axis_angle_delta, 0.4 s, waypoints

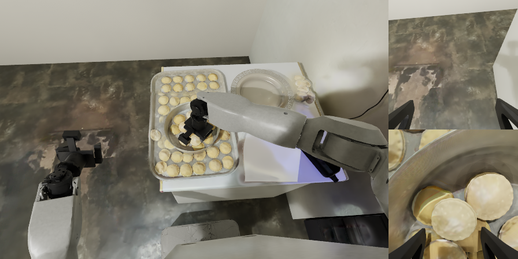R 517 -7 50, -13 8 -99, 71 71 -3, 58. L 477 414 145, 80 7 -60, -2 -99 -13, 89. Base. Head -6 63. Camera 166 52 814, 45 -6 -89, -11 -99 1

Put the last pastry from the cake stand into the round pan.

right position: -1.0 0.4 2.8; rotation: -0.05 0.79 0.61 1.0; gripper: 5.8
left rotation: 0.25 -0.76 -0.60 0.1
head: 0.0 0.1
